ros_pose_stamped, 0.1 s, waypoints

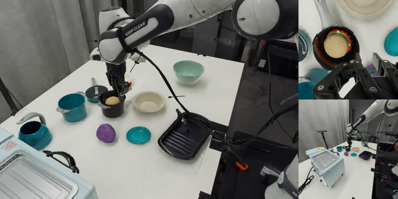R 670 -115 132, -1 2 -100, -91 42 1, 29. Camera 257 481 682, 33 -71 -62, -91 -42 0
pose: {position: {x: 0.6695, y: -0.1152, z: 0.1318}, orientation: {x: -0.536, y: 0.844, z: 0.010, w: 0.002}}
gripper: {position: 0.0290}

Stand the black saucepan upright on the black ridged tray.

pose: {position: {x: 0.6739, y: -0.1198, z: 0.1255}, orientation: {x: -0.539, y: 0.843, z: 0.003, w: -0.001}}
gripper: {position: 0.0300}
